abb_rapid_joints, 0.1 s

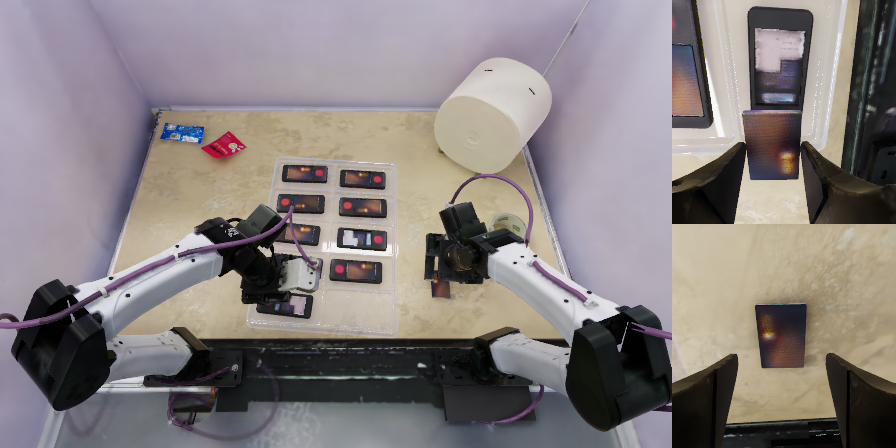R joints 18 68 35 -38 8 22, 198 -249 47, 33 -3 -94, -9 -100 0, 70. L joints -39 73 46 -53 16 52, 151 154 77, -6 -32 -95, -100 7 4, 43. Camera -111 11 859, 48 -1 -88, 0 -100 1
T_ROB_R: MoveAbsJ [18.3,68.2,34.8,-38.1,7.8,22.1], vmax, fine, tool0;
T_ROB_R: g_MoveTo 70.2;
T_ROB_L: MoveAbsJ [-39.5,73.2,46.2,-52.5,16.3,52.3], vmax, fine, tool0;
T_ROB_L: g_MoveTo 43.4;

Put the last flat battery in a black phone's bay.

T_ROB_R: g_MoveTo 69.9;
T_ROB_L: MoveAbsJ [-49.5,78.2,47.1,-45.2,13.8,44.6], vmax, fine, tool0;
T_ROB_L: g_MoveTo 29.9;
